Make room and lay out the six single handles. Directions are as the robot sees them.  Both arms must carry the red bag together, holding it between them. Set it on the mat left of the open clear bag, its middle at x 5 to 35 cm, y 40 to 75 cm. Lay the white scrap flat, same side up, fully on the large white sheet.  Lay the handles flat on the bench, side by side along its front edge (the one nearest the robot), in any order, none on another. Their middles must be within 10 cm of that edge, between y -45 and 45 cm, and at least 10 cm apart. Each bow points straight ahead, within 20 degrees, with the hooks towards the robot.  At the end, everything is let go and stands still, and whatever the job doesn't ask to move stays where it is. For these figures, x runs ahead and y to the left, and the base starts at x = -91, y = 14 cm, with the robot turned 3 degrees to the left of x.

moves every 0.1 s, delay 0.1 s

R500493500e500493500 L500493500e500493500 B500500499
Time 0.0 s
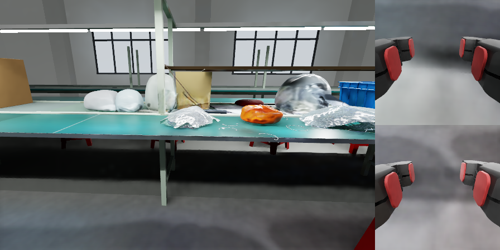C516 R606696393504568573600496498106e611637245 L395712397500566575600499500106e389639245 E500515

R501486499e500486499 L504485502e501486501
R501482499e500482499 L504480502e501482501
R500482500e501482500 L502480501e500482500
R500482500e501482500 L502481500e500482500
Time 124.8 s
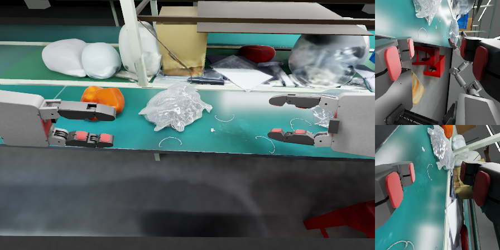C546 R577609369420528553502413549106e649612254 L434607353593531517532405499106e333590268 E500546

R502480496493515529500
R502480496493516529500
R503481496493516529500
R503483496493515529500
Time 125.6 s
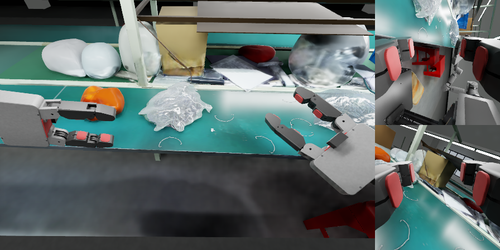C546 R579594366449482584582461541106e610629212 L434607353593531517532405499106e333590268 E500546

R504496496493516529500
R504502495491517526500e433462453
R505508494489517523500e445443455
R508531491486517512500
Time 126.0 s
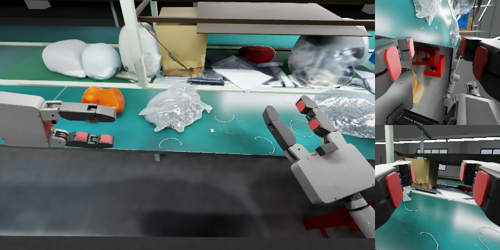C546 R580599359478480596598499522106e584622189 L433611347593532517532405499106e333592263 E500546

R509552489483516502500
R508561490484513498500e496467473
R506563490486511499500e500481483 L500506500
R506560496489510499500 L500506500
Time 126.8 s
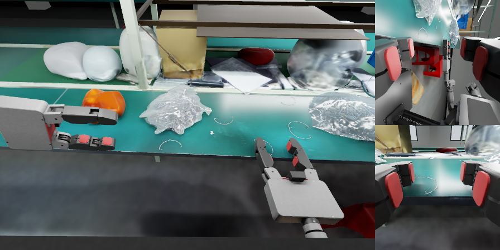C546 R585643358505507600600499495106e576612181 L435615349593532518532405499106e335594263 E500546

R504498502502501502500 L500497500
R502499501
hold
hold
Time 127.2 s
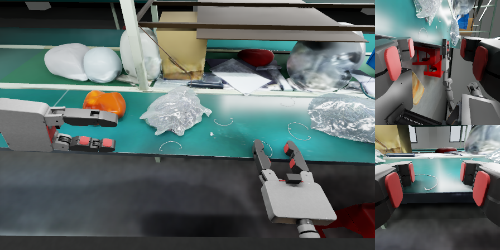C546 R585644358506506600600502494106e575613183 L434615350593532517532405499106e334593265 E500546

hold
R501501500500500500460
R502502500500500500460
R502503501500500500496
R502504501500500500476
R502504501500500500512
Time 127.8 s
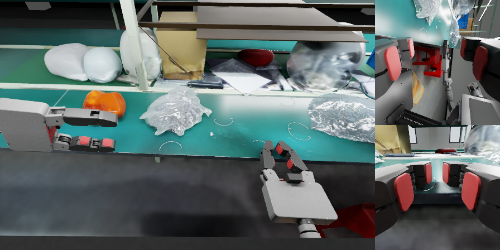C546 R586644358506506600600501494050e575614184 L434615350593532517532405499106e334594265 E500546

R501503500
R500503500
R500503500500500500519e508503500
R500503500e509503500
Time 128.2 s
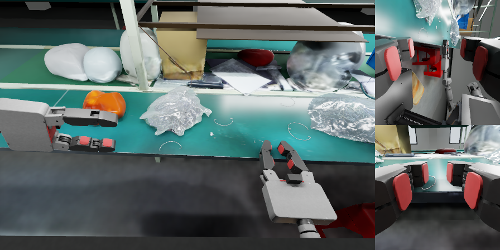C546 R586644359506505600600501494030e576615184 L434615350593532517532405499106e334594265 E500546

R500503500500500501512
R500503500
R500502500500500500507
R500502500
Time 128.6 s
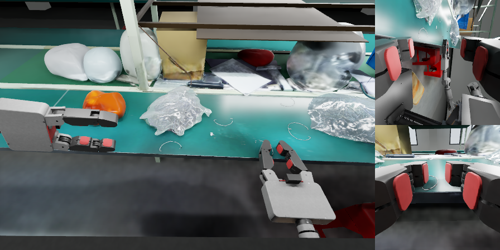C546 R586644359506504600600501494041e577615185 L434615350593532517532405499106e334594265 E500546

R501501500500500500507
hold
hold
hold
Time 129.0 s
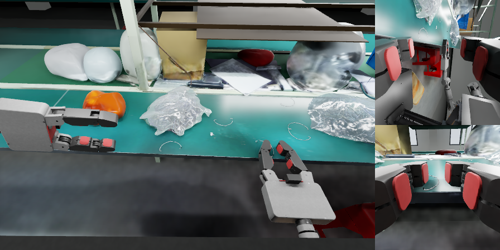C546 R586644359506504600600501494046e577615185 L434615350593532517532405499106e334594265 E500546

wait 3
R500501499499501500460
R500500499499501500460
hold
hold
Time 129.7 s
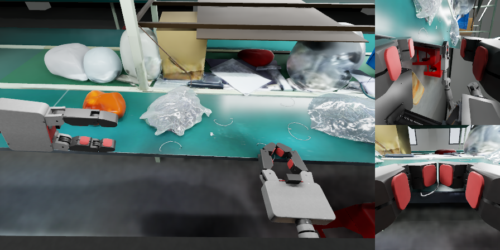C546 R586645359507504600600501493001e577615185 L434615350593532517532405499106e334594265 E500546

Re506501500
Re506501500
hold
hold
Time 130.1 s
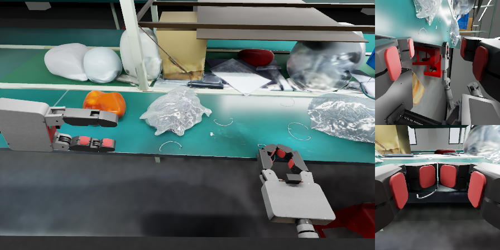C546 R586645359507504600600501493001e578615184 L434615350593532517532405499106e334594265 E500546

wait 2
R500500500
R500499500
R500499500
R500501500
R500502500
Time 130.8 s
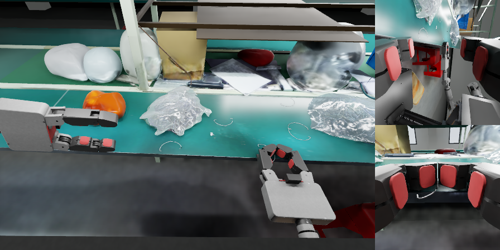C546 R586645359507505600600501493001e578615184 L434615350593532517532405499106e334594265 E500546

R500502500
R500503500
R500503500
hold
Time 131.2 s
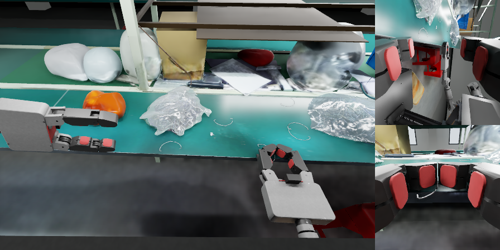C546 R586645359507504600600501493001e578615185 L434615350593532517532405499106e334594265 E500546

R500498500
R500494500
R495491499
R490487498
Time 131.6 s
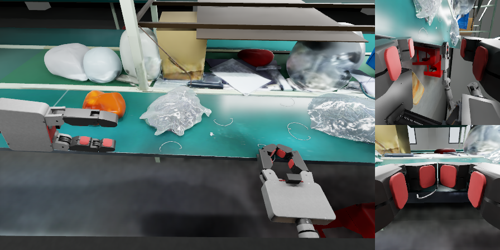C546 R586645359507506600600501493001e577614184 L434615350593532517532405499106e334594265 E500546

R483486498
R479487498
R486493498
R497498499
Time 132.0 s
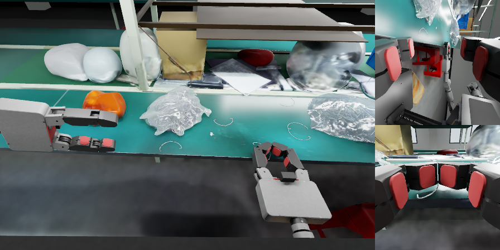C546 R579639358506505600600501493001e574612183 L434615350593532517532405499106e334594265 E500546

hold
hold
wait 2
R498494501499494500500
R497488502497489500500
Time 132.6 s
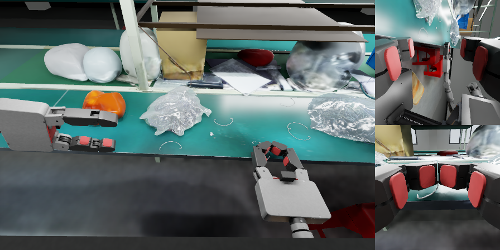C546 R578640358503507600600501497001e586613184 L434615350593532517532405499106e334594265 E500546

R495486504495479498500
R492485505493471498500
R493488505491468496500
R492489506491466496500e677404600
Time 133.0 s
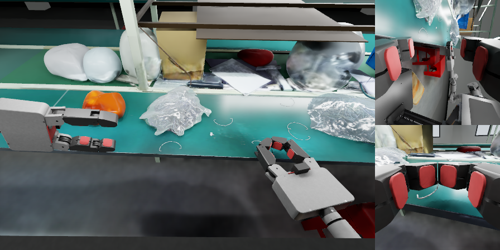C546 R576634360471514595596502529001e633610195 L435615350593532517532405499106e335594265 E500546

R494494507495464497500e622402595
R498500507499461498500e570428585
R500506505502464501500
R494506504504466504500
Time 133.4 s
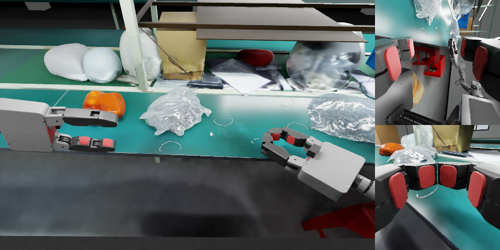C546 R574633363429516568569502572001e667592228 L435615350593532517532405499106e335594265 E500546

R490511503504472504500
R489515504504476503500e458534585
R490517500502486502500e466523555
R493516498500496501500
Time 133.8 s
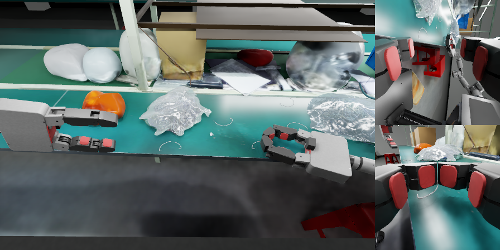C546 R571640366410510543543502590001e659602254 L434615350593532517532405499106e334594265 E500546

R498509499
R500505500
hold
hold
